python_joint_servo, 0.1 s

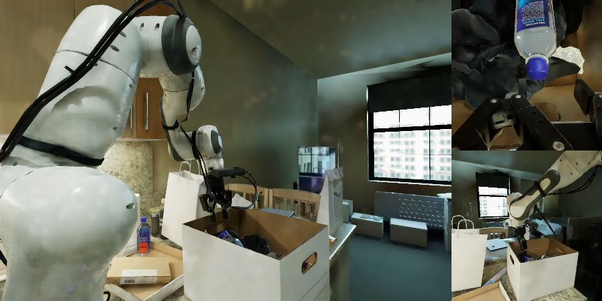R joints 4 17 17 -112 -17 123 -47, 557 168 259, -4 -19 -98, -98 21 0, 55. Camera -101 -350 510, 81 59 0, 59 -81 -1
arm.servo_j([0.070, 0.301, 0.302, -1.957, -0.293, 2.140, -0.813])
arm.gripper.move(0.055)

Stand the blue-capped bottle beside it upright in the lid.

arm.servo_j([0.065, 0.340, 0.295, -1.961, -0.315, 2.178, -0.807])
